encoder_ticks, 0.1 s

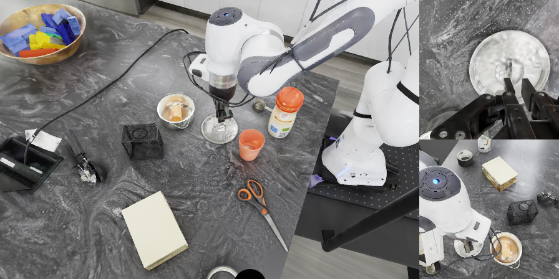R joints 9 -11 0 -142 0 131 -25, 447 70 67, 0 0 -100, -53 85 0, 16. Camera 344 576 737, 14 -52 -84, -96 -27 0
2145,1921,2052,437,2053,3533,1769,16

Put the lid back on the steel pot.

2145,1928,2052,437,2053,3539,1769,16
